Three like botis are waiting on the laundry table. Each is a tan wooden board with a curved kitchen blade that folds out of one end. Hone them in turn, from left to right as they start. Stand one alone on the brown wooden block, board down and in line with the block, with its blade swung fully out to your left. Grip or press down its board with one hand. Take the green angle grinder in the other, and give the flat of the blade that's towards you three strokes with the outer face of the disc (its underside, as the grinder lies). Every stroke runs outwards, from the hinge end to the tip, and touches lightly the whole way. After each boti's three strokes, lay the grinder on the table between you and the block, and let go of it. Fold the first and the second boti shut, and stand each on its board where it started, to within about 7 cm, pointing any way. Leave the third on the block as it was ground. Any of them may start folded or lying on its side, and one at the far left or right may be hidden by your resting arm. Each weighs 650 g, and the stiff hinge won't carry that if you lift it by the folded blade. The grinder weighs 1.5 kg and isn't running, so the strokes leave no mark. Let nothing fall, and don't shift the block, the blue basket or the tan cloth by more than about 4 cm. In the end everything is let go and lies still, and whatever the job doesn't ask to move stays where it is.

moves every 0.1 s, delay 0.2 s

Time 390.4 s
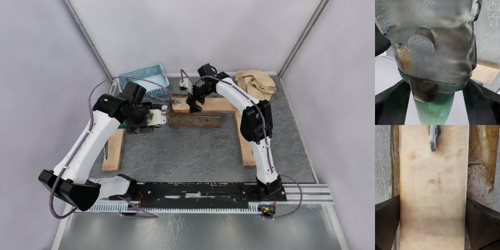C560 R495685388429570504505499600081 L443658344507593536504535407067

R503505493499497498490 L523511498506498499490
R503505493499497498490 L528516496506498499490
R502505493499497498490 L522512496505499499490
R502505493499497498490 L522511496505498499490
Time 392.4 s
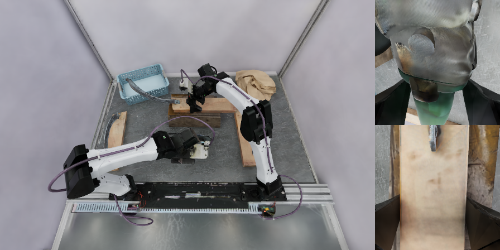C560 R495685388429570504505499600081 L487687323526591533496535407067

R503505493499497498490 L510513499506498502490
R503505493499497498490 L506511501506498503490
R503505493499497498490 L503511501506498504490
R502505493499497498490 L501510502506499505490
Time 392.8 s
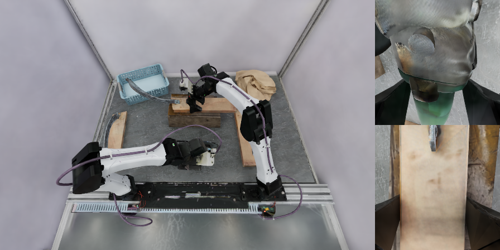C560 R495685388429570504505499600081 L493692319529591531494534406067

R503505493499497498490 L499508503506499505490
R503505493499497498490 L498507504507498505490
R503505493498497498490 L498506504507498505490
R503505493498497498490 L498506504507498505490
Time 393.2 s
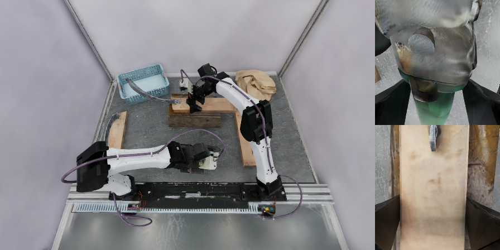C560 R495685388429570504505499600081 L496695317529591530492534406067

R503505493498497498490 L497506504506499505490
R503505493498497498490 L495505506506498505490
R503505493499497498490 L493503507506498505490
R503505493498497498490 L492501508506497505490
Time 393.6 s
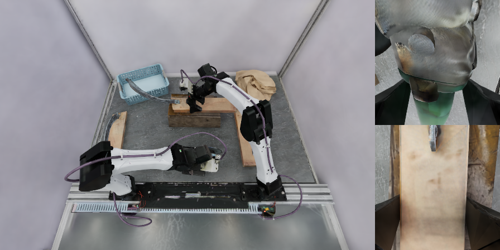C560 R495685388429570504505499600081 L498697315529591530491534406067

R503505493498497498490 L491501508506498505490
R503505493498497498490 L491501508506498505490
R503505493498497498490 L491501508506498505490
R503505493498497498490 L491501507506498505490
R503505493498497498490 L492501507505498505490
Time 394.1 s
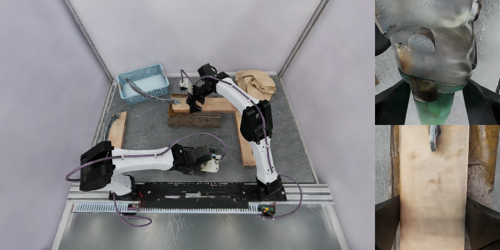C560 R495685388429570504505499600081 L497697315529591531491535407067

R503505493498497498490 L494500505504499504490
R503505493498497498490 L495499503503499503490
R503505493498497498490 L496499502
R503505493498497498490 L497498501
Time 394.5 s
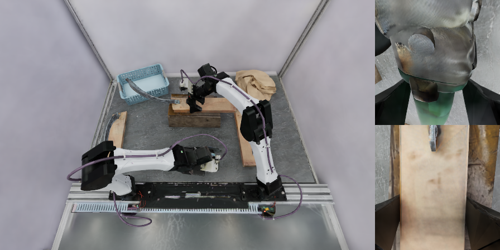C560 R495685388429570504505499600081 L496698317525590535491538408067

R503505493498497498490 L498499500
R503505493498497498490 L498499500
R503505493498497498490 L498499499
R503505493498497498490
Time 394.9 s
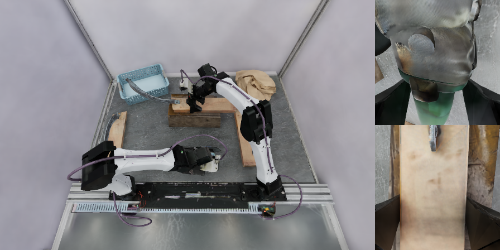C560 R495685388429570504504499600081 L496698317525590536492539408067

R503505493498497498490
R503505493498497498490
R503505493498497498490
R503505493498497498490 L501499501
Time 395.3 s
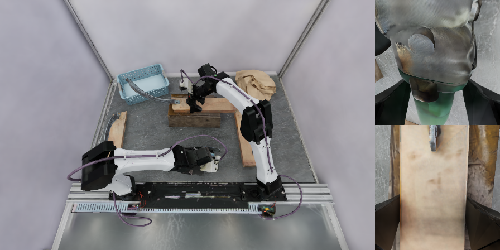C560 R495685388429570504504499600081 L495698317524590536491539408067

R503505493498497498490 L502499501
R503505493498497498490 L502506501499500498490
R503505493498497498490 L502513501498501497490
R503505493498497498490 L502518500498501496490
R503505493498497498490 L502523500497502496490
R502505493498497498490 L502522499496502496490
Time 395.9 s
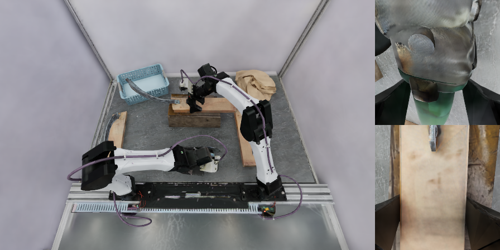C560 R495685388429570504504499600081 L495700317525590536491539408067

R503505493498497498490 L504520500496502496490
R503505493498497498490 L499522494493502499490
R503505493498497498490 L492526488490503503490
R503505493498497498490 L483531482487503507521
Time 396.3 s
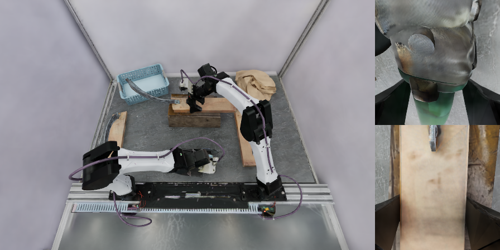C560 R495685388429570504504499600081 L494704317524591535491538408067

R503505493498498498490 L476534477485503510521
R503505493498497498490 L472526477487504508520
R503505493498497498490 L465522473487505508500
R503505493498497498490 L463511474490507505500
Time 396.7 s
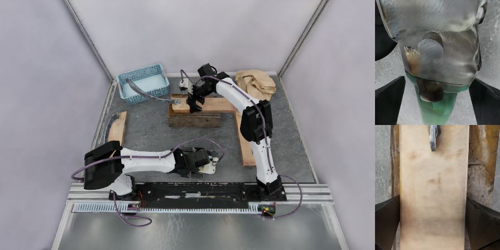C560 R495685388429570504504499600081 L495704317525590536491539408086

R503505493498498498490 L465501476494509502500
R503505493498498498490 L472497480496509501500
R503505493498498498490 L476499483497509501500
R503505493498498498490 L482501487498508502500
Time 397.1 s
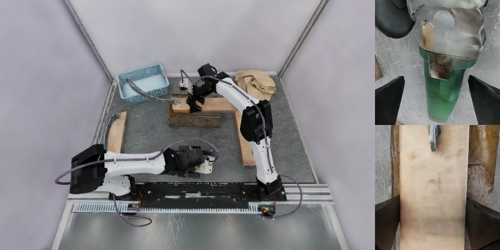C560 R495685388429570504504499600081 L491696317535585540493546411087

R503505493498498498490 L484505487498508502500
R503505493498498498490 L484520483494508506500
R503505493498498498490 L485532480491508509500
R503505493498498498490 L484542478488508512500
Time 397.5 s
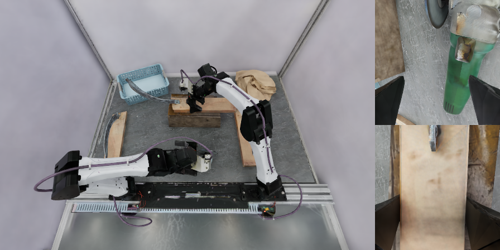C560 R495685388429570504504499600081 L492683320545574550498557418087

R503505493498498498490 L484547477486508513500
R503505493498498498490 L484546477486507513500
R503505493498498498490 L485546477486507513500
R503505493498498498490 L487542477486507512500
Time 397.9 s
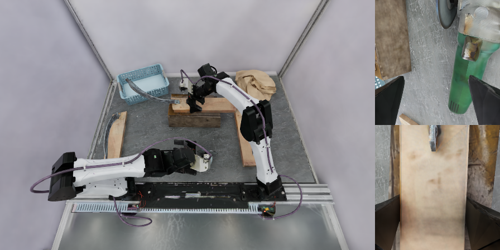C560 R495685388429570504504499600081 L491683320545573551498558419087

R503505493498498498490 L491533479487507509500
R503505493498498498490 L495520483489506505500
R503505493498498498490 L500510487492505501500
R503506493498498498490 L502505491494503500500
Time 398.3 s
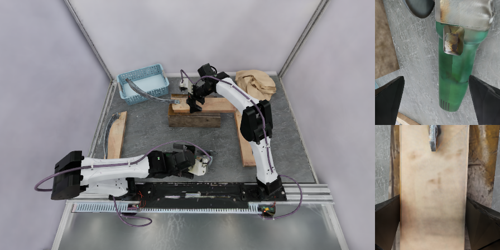C560 R495685388428570504504499600081 L487692317538581545489552415087

R503505493498498498490 L501503494496502499500
R503506493498498498490 L501502497
R503505493498498498490
R503505493498498498490
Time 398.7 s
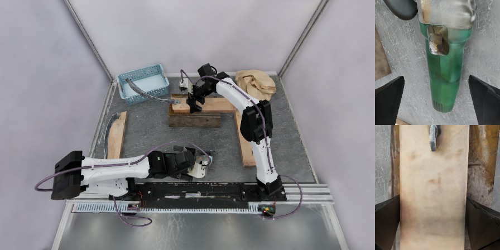C560 R495685388428570504504499600081 L487693315540583539486547413087

R503505493498498498490 L500498502
R503506493498498498490 L500498502
R503506493498498498490 L500498502
R503505493498498498490 L500498501
R503505493498498498490 L500498501
R503505493498498498490 L500498501
R503506493498498498490 L500498501
R503505493498498498490 L500498501
R503505493498498498490
R503506493498498498490
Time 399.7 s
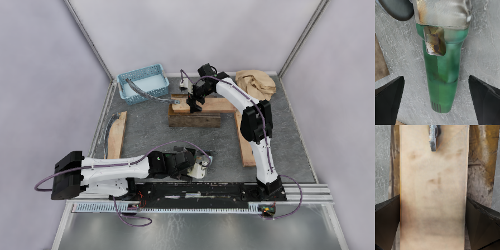C560 R495685388428570504504499600081 L488693314540583538486547413087

R503505493498498498490
R503505493498498498490
R503505493498498498490
R503502499498498498490 L496492501
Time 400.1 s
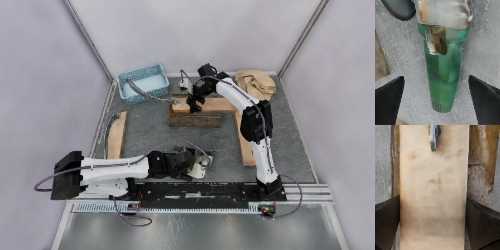C560 R495685388428570504504499600081 L487693315540583539487547413087

R503498505498498498490 L491483500
R504500505497498497514 L486476500
R505503503497498498507 L484471500
R508504502498499499506 L484469501
R508504504497502500500 L485468501
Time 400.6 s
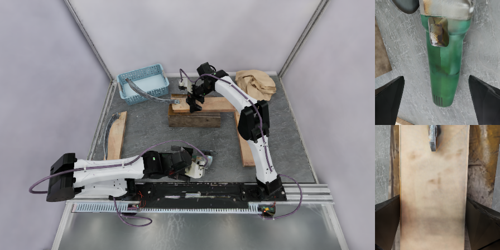C560 R496685388431572500500501600085 L484689314541582540488548413087

R509502505495505501500 L489478499
R510501505494505502500 L493487499498501503500
R512495505494505505500 L497495498498501503500
R514489504494505507500 L499497499498501502500
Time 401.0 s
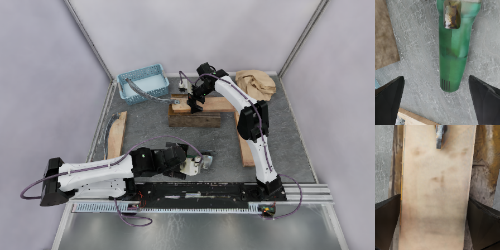C560 R496685388430572498497499600086 L480682315541582541488549414087

R517482504493506509500 L502496500
R519475505493507510500 L503495500
R521464505494508512500 L503495500
R523455506495508513500 L503497500
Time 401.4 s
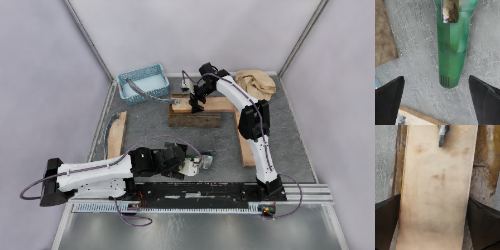C560 R497685387426567495493500600086 L480681315540583540487548413087

R522451506496509513500
R520447508498509513500
R514444509501508513500
R509441510503507513500
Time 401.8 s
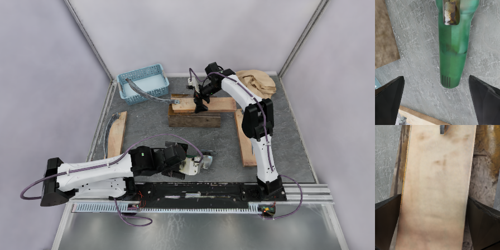C560 R503684387423563493495506600086 L480681315540583539487548413087

R505439510505507514500
R504437510506506514500
R503435511507506515500
R502432511507505515500
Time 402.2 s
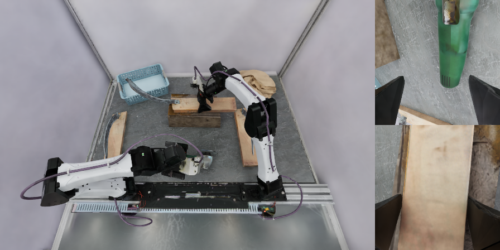C560 R506683387422562493497508600086 L480681315540583539487548413087

R500430511508505516500
R498429511509504516500
R496429511510504516500
R495430511510504516500
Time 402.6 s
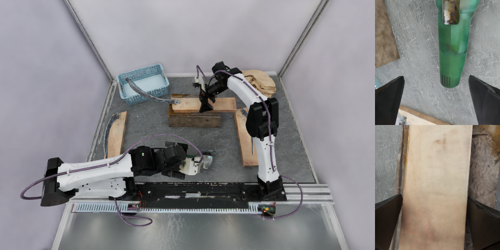C560 R508683387422562493499511599086 L480681315540583539487548413087

R493430511510503516500
R493430511510503516500
R493430511511503516500
R492432511511503516500
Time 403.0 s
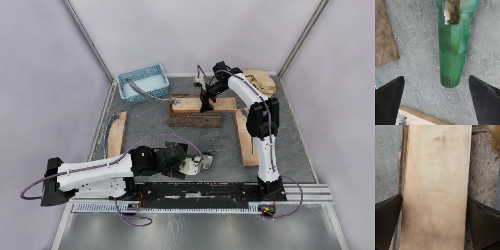C560 R509682387422562493500511599086 L480681315540583539487548413087

R491438510511502514500
R490453509510500512500
R492474506506499507500
R495497503502499503500
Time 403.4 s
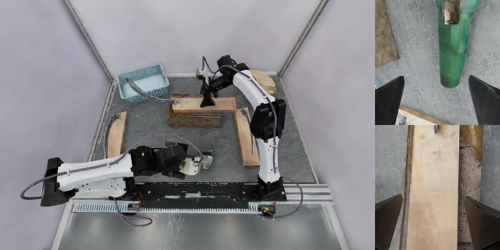C560 R508665389415552501502501600086 L480681315540583539487548413087

R498510501
R500513501
R501514500498500498500
R501514499497500498500
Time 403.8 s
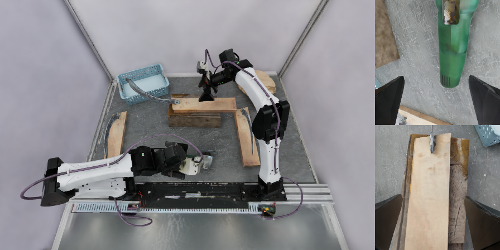C560 R507662390413550502502498600086 L480681315540583539487548413087

R501514499497500498500
R501513499497500498500
R501511499498500498500
R501509499
